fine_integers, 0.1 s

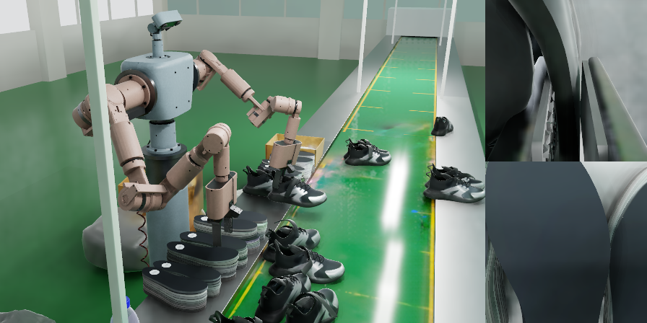R 423 -416 154, 0 0 -100, 1 -100 0, 82. L 434 136 106, -20 -8 -98, -33 -93 15, 9. Camera 948 -1676 890, -32 88 -34, 94 34 0
42339,-41613,15395,-31393,-172,-62,8200,43426,13626,10603,29648,-5259,-2750,868

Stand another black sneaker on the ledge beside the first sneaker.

42323,-41606,15380,-31387,-176,-68,8200,37485,14274,10067,29795,-5513,-2948,0
